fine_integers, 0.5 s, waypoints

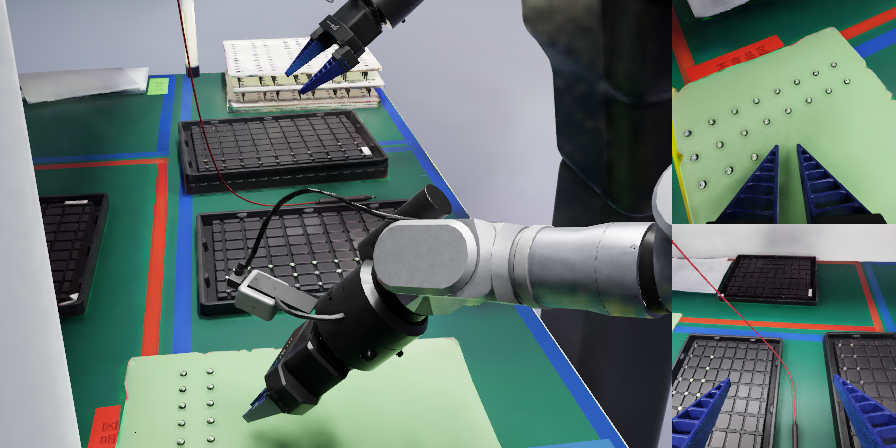R 328 -386 230, 81 11 -58, 12 -99 -2, 103. L 442 176 35, 64 -31 -71, -44 -90 -1, 20. Camera 467 914 616, -14 -89 -44, -99 15 0
32779,-38552,22976,-27263,-1479,-14024,10340,44242,17640,3520,26839,-6282,11183,2001

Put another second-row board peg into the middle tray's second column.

32764,-38563,22973,-27267,-1490,-14023,10340,44973,20603,2446,27010,-5745,11262,2078
